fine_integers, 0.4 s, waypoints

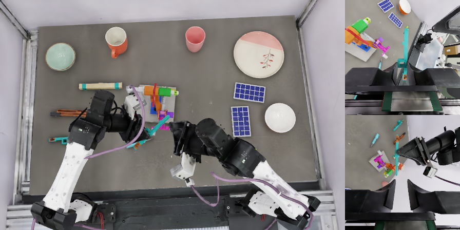R 230 -28 363, 26 75 -61, 23 56 80, 34. L 244 67 282, 8 -83 -55, -77 -40 49, 27. Camera -14 -11 1441, 26 -1 -97, -5 -100 0
22996,-2848,36310,4907,26521,13206,3389,24397,6728,28193,20239,-9035,5883,2739

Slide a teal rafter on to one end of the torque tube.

23215,-1813,35037,4847,26742,13002,3448,23642,5312,30920,18876,-9942,6293,0
